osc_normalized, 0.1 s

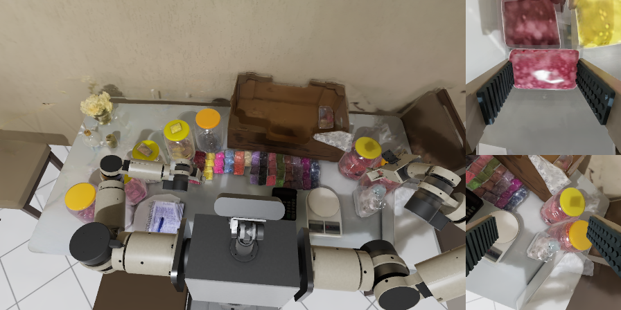R 335 -437 461, 57 -1 -82, 50 -79 35, 76. L 428 232 28, 24 -2 -97, -12 -99 -1, 52. Camera -172 32 1280, 52 2 -86, 8 -100 2

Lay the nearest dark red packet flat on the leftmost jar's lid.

[0.000, 0.000, 0.000, 0.000, 0.000, 0.000, -1.00, 0.003, -0.004, 0.033, 0.000, 0.000, 0.000, 0.72]
